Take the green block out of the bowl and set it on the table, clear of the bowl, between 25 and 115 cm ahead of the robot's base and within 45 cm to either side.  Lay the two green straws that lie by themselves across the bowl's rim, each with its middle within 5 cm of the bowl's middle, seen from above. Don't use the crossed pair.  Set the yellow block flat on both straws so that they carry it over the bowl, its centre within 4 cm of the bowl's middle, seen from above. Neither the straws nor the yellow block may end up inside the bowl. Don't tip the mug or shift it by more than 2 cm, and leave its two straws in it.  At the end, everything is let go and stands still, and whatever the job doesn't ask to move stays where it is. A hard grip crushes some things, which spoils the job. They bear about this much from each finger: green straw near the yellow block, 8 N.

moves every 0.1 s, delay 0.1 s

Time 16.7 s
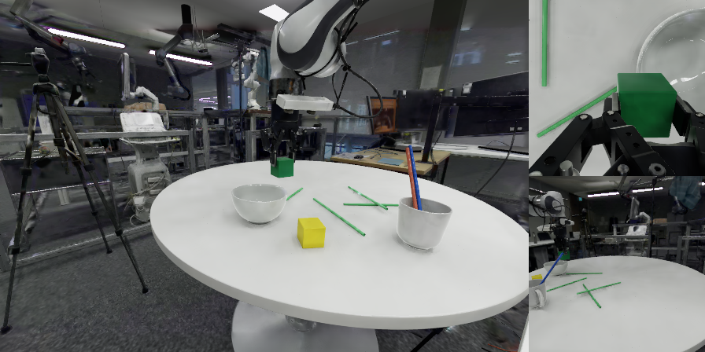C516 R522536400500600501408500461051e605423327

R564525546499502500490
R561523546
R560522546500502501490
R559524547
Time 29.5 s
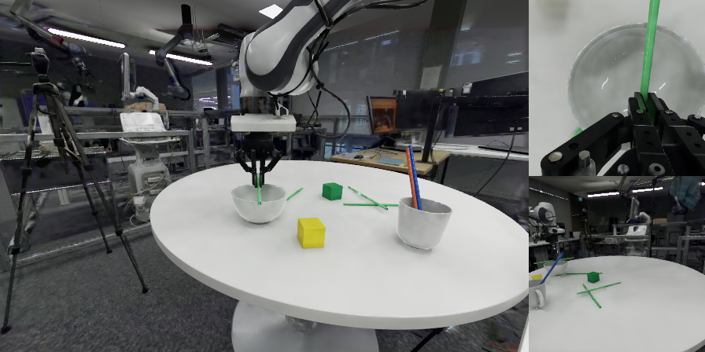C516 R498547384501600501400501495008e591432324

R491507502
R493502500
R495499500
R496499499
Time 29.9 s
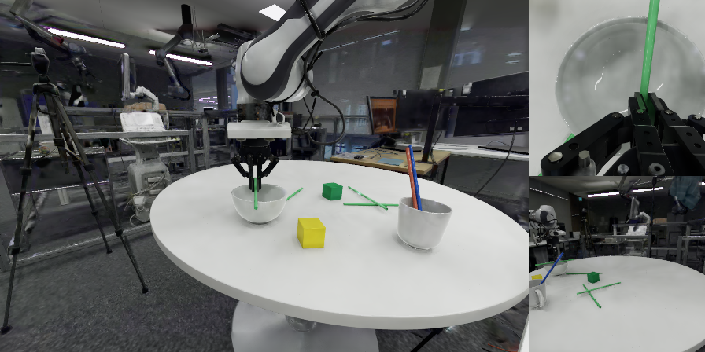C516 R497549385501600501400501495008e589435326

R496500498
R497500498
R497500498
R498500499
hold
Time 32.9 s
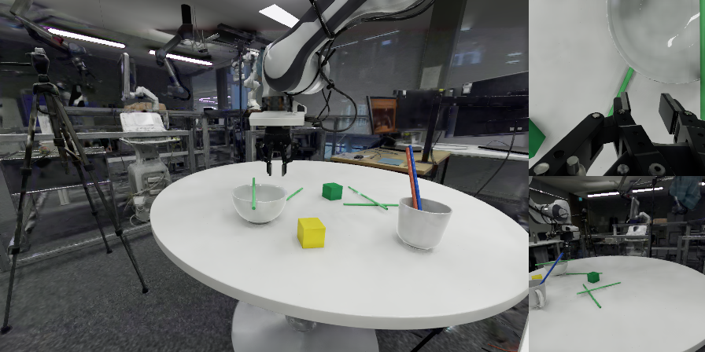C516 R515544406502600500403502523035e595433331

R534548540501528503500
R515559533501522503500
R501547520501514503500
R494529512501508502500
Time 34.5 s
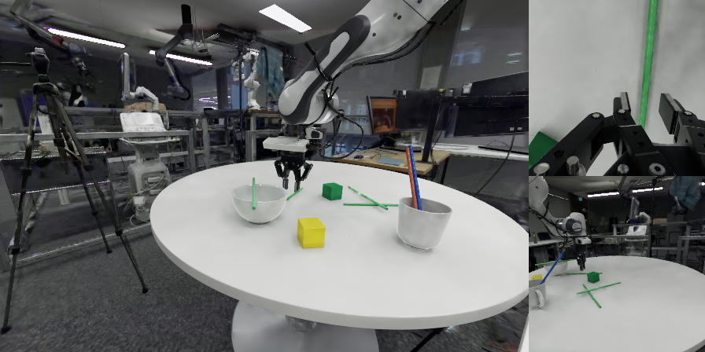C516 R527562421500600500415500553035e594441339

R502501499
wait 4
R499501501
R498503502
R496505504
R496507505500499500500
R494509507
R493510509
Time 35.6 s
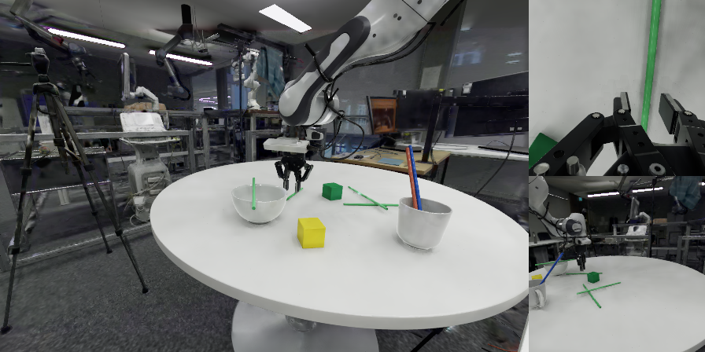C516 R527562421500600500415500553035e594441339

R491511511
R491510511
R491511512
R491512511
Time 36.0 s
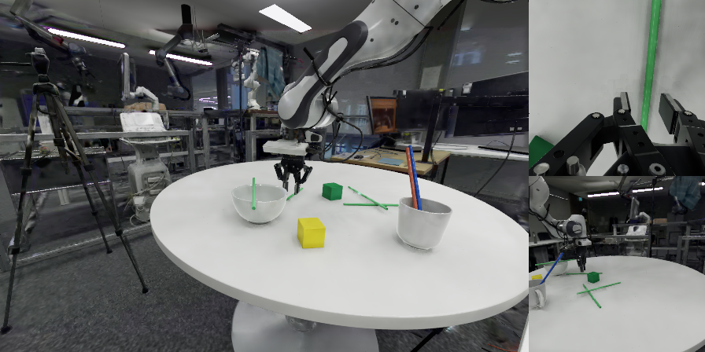C516 R526565422500600500415500553035e593443340

R491512511
R492513511
R492513511
R493512511
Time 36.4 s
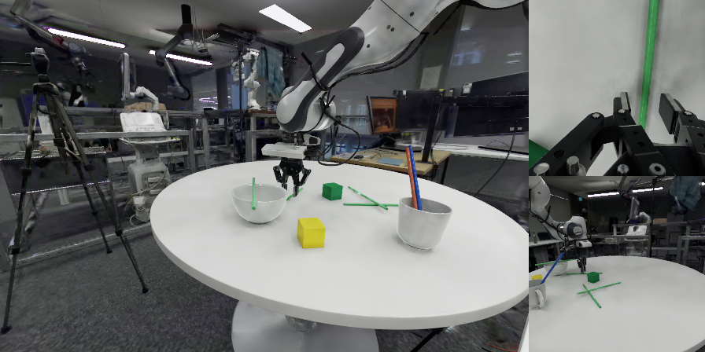C516 R526567422500600500415500553035e592445341

R493512511
R493511510
R494511510
R494510509
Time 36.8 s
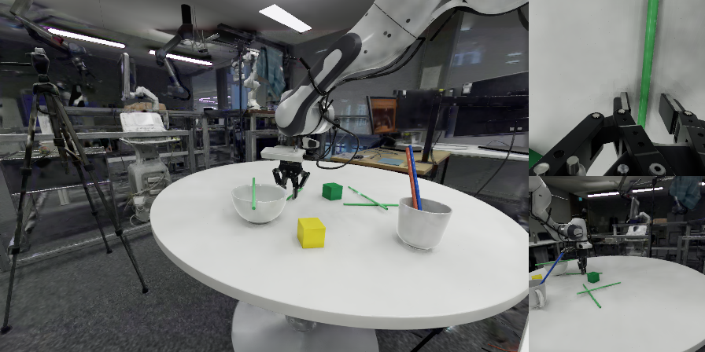C516 R525569423500600500415500553035e591447341

R495510509
R495511509
R495513508
R500500500500500500500
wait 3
R500500500500500500473
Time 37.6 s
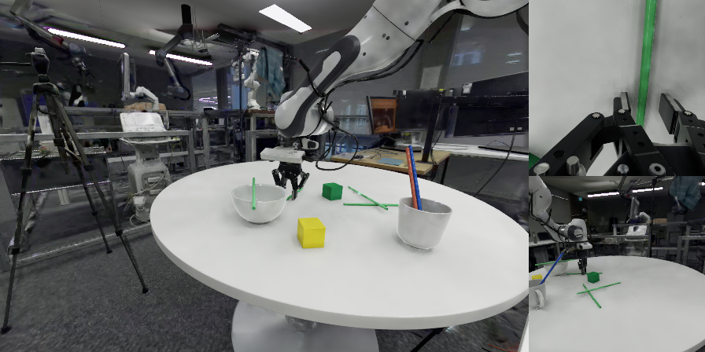C516 R525570423500600500415500553035e591447341

R500500500500500500473
R500500499500500500476
R501501499500500500486
R501501499499500500495
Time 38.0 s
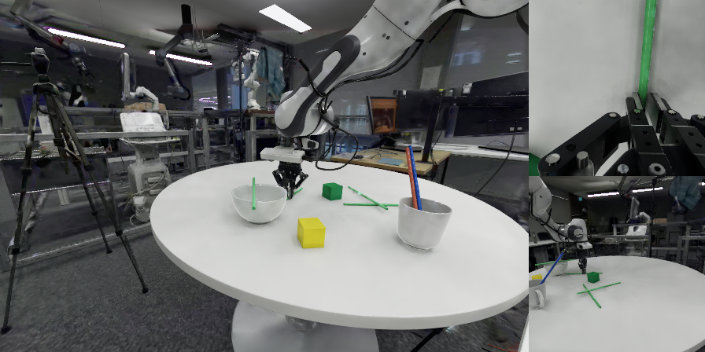C516 R525570423500600501415500553010e591447341

hold
R500481497
R499461496
R495436489499492499500
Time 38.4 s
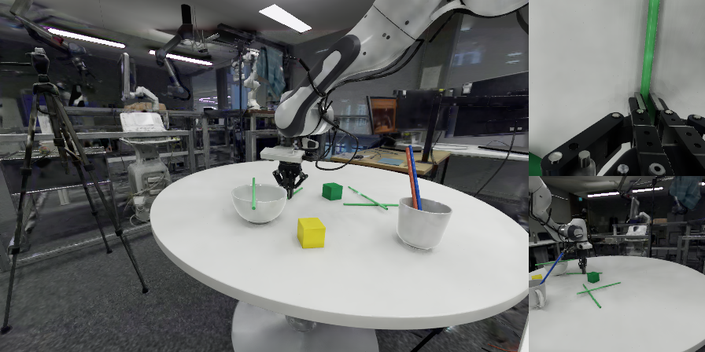C516 R524569424500600501415499553008e591446341

R493416482499484499500
R497433483499485498500
R502457486500489498500
R507483491500493497500
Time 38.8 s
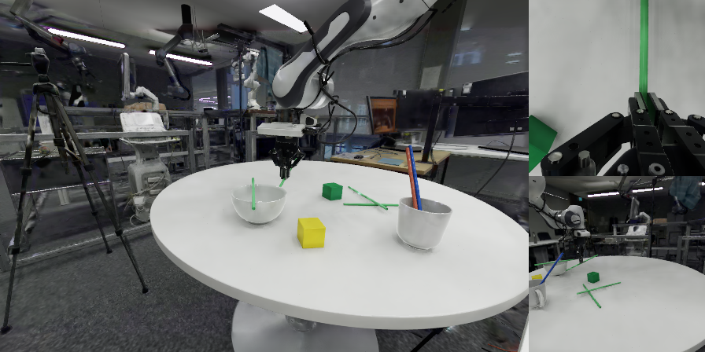C516 R520547420497600501411497545008e595438337

R510499495500495497500
R509503498500496497500
R507501500500496497500
R503498502500497498500
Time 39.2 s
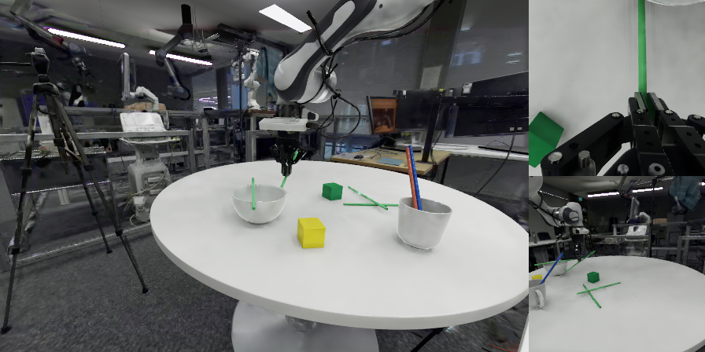C516 R522548419499600500409499542008e596436335

R501496502
R500496501
R499496501
R499497501
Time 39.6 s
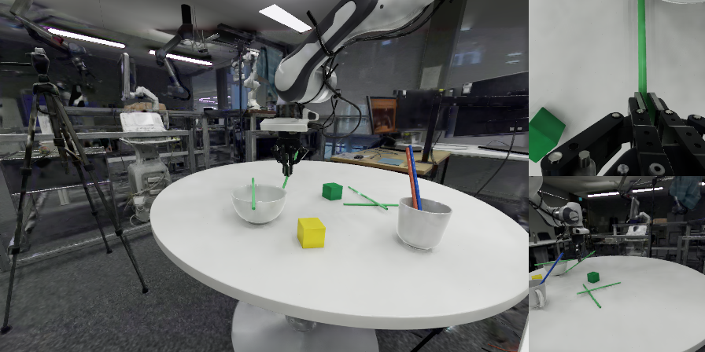C516 R523547419501600500409500541008e596435335

R498498502
R498500502
R499501502
R499502501
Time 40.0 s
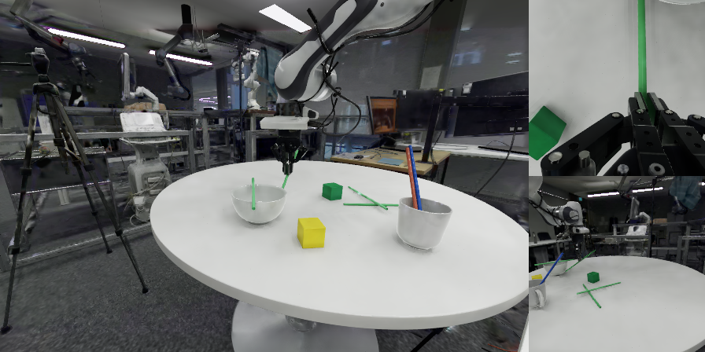C516 R523546419500600500409500541008e596435335

R499502501
R499502501
R499502501
R499502501
R499502501
R499502501
R499502501
hold
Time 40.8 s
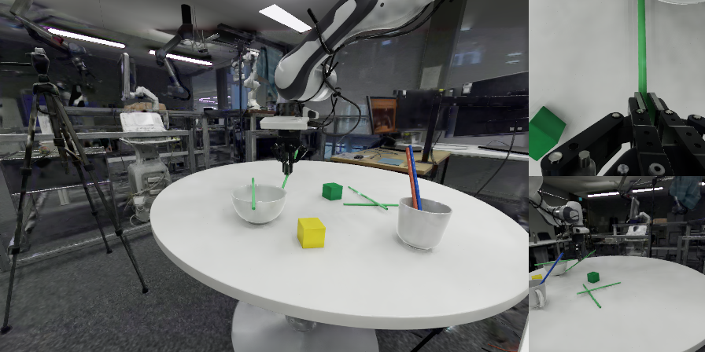C516 R523546419500600500409500541008e596435336

hold
hold
hold
hold
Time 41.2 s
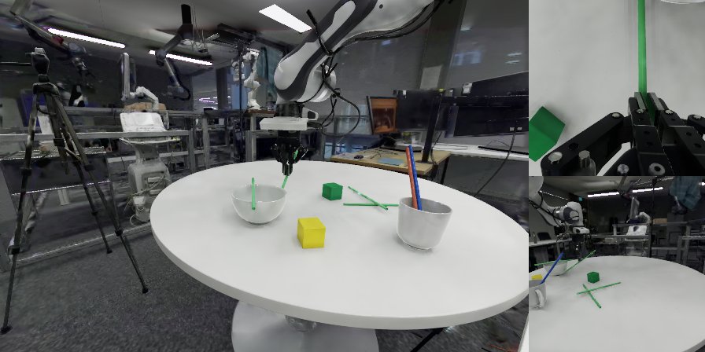C516 R522547419500600500409500541008e596436336

R494490487500494500500
R488480473500487500500
R478478449500480500500
R472477429500475500500
R471484416500473500500
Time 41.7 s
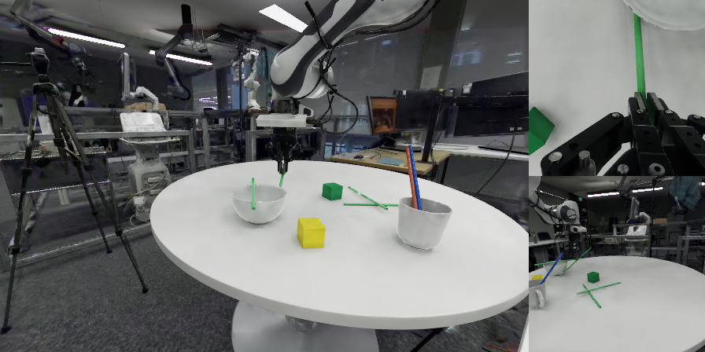C516 R515543411500600500403500525008e595434333

R474492412500472500500
R481503427500478500500
R487515441500484500500
R494524461500491500500
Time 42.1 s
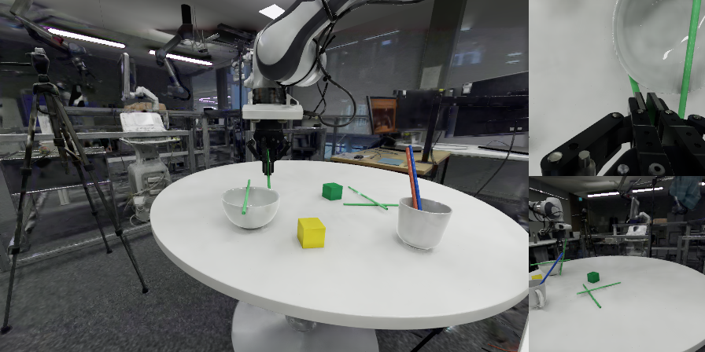C516 R505540392500600500400500502008e595430326

R499531474500495500500
R503533482
R501526491
R501515496
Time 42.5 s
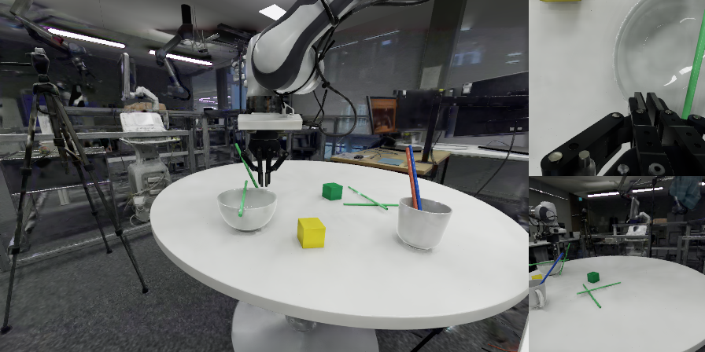C516 R503547384501600499400501497007e593430325

R500506498
R500501498
R500500498
R501500497
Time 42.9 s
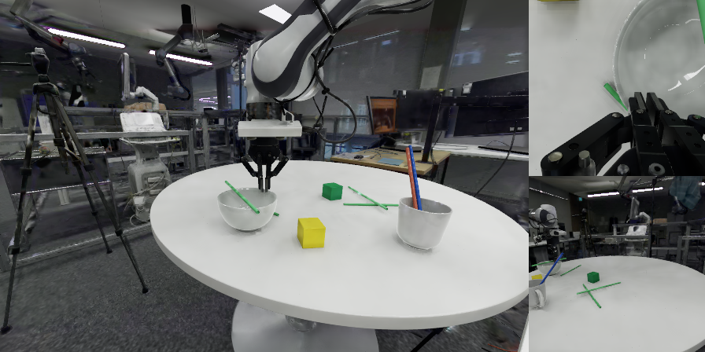C516 R503549384502600499400502497007e592432325

R501500497
R502501497
R503500496
R504499497
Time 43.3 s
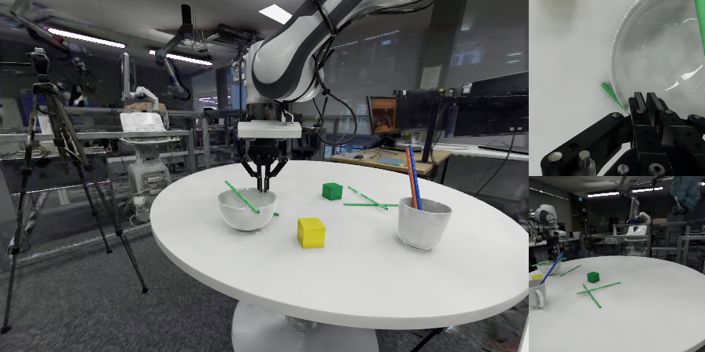C516 R502550384500600500400500496007e592431325

R504497498
R503496499
R502496499
R501498499
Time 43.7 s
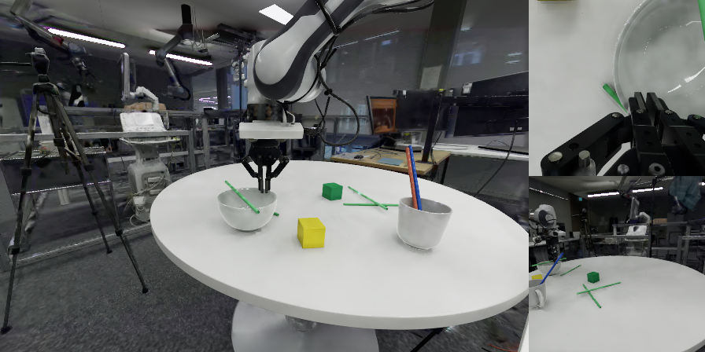C516 R503549384500600501400500496007e592431324

hold
hold
R498502500
R498501500
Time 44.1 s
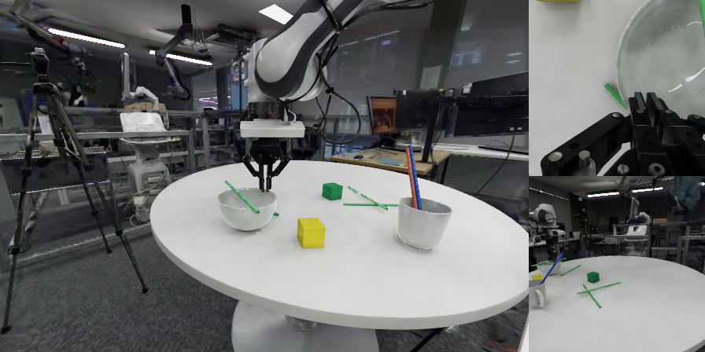C516 R503549383500600501400500496007e593430324

R498501500
R498501500
R498501501
R498501501
R499501501
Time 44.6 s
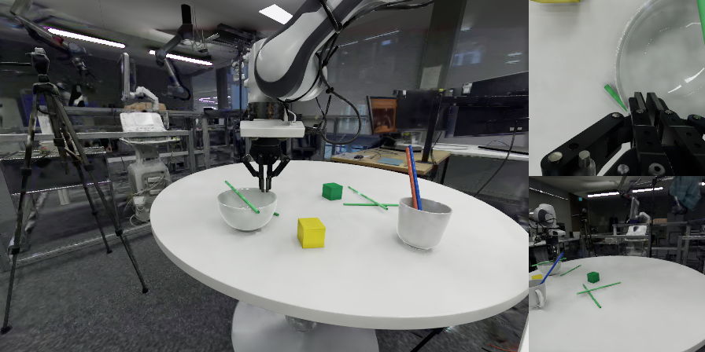C516 R503549383500600500400500496007e593430324

R499501501
R499501501
R499501501
R496490511500492500528
R494478522501484500528
R486480545502475500525
R482486563502468500515
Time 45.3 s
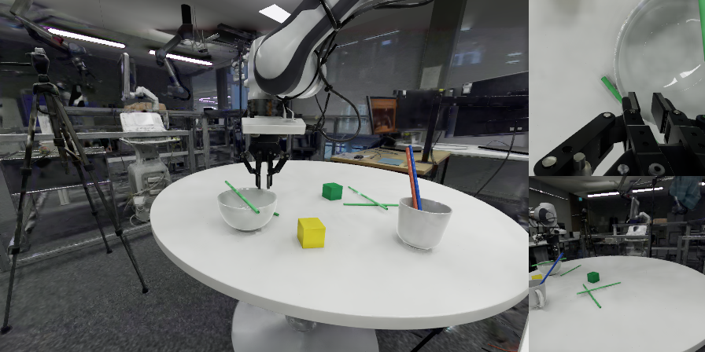C516 R502546386499600502401499486024e593431325

R479514569502464499506
R476540568502463499500
R478560552502465499500
R480568537502467499500
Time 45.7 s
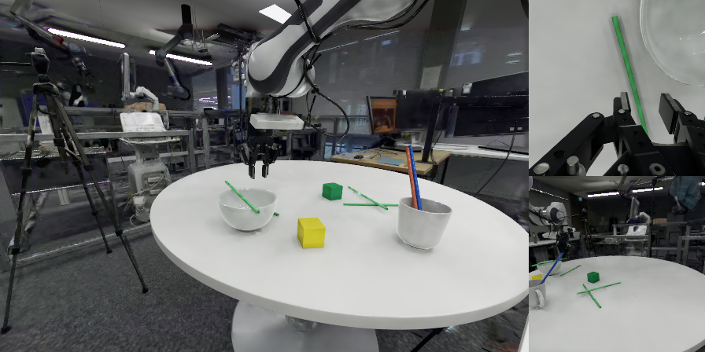C516 R498547403497600503412498452035e590439332

R484549524502478499500
R486526516502487500500
R489506513502494501500
R492495511502497501500
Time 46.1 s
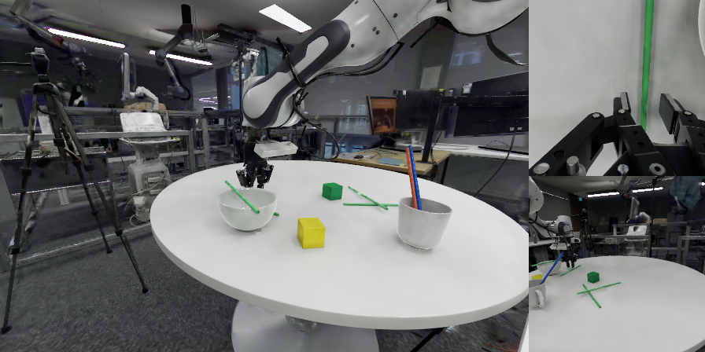C516 R494563408497600502425499433035e586453339

R496494510
R499496509
R501500506
R502502503
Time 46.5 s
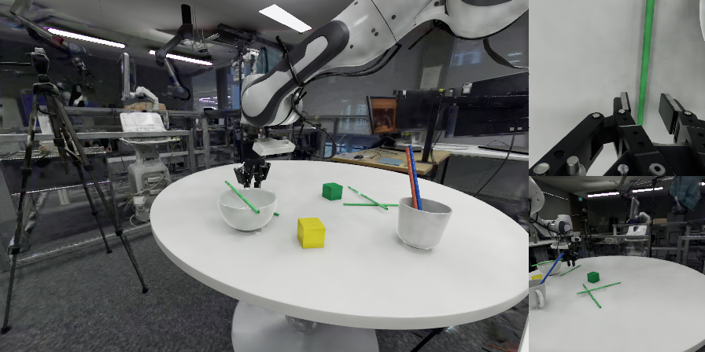C516 R493561410496600504427500432035e586454340

R501503501
R500502499
R499500498
R500499498
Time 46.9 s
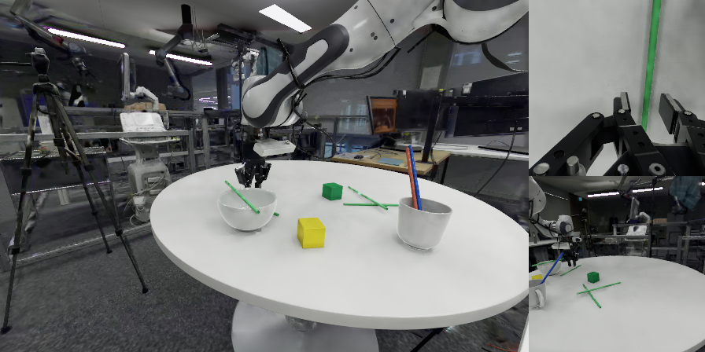C516 R493562411496600504427500432035e586455341

hold
hold
hold
R500502500500500500506
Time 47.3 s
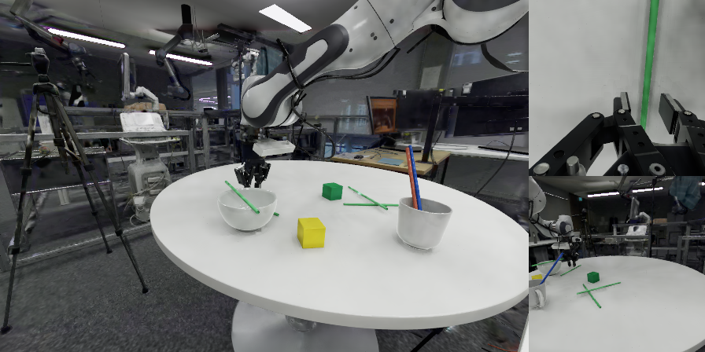C516 R493562411496600504427500432035e586455341

R499504501500499500506
R498507502500499500505
R497509502
R496511503500498500500
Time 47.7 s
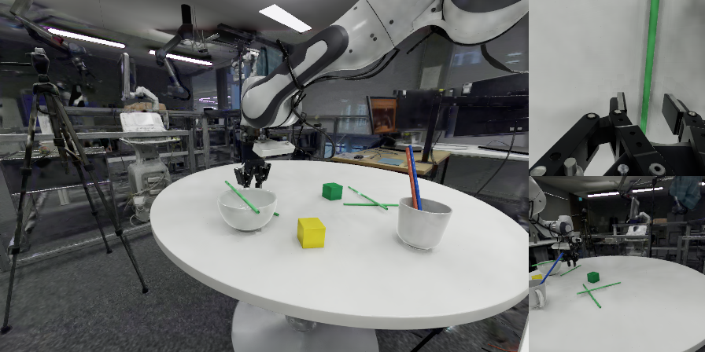C516 R493563411496600504426500432041e586456341

R495511504
R495511504
R495511504501497500500
R495510503501497500500
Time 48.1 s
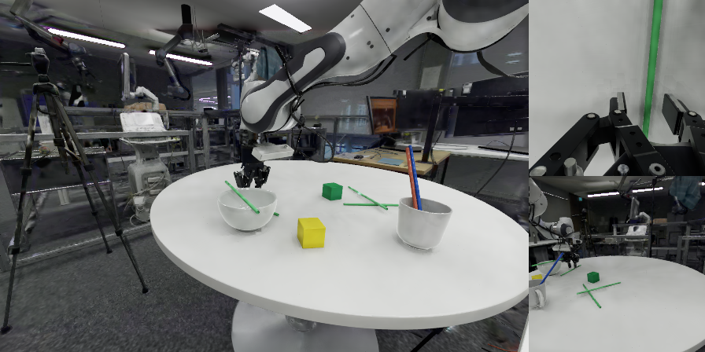C516 R492566412497600504426500432041e585459342

R495510503
R494510502
R494510502
R495509502
